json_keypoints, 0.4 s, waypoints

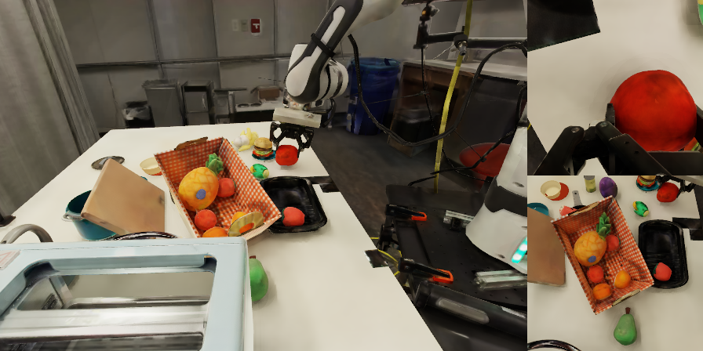R 524 -280 50, 16 -4 -99, 98 8 16, 69. Camera 391 572 434, 22 -85 -48, -97 -24 -2
{"arm": {"points": [504.4, -275.5, 168.5, 479.7, -283.7, 43.2, 567.3, -276.7, 57.1]}}

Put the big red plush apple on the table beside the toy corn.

{"arm": {"points": [506.1, -275.7, 167.4, 501.1, -282.7, 45.1, 550.2, -278.6, 53.0]}}
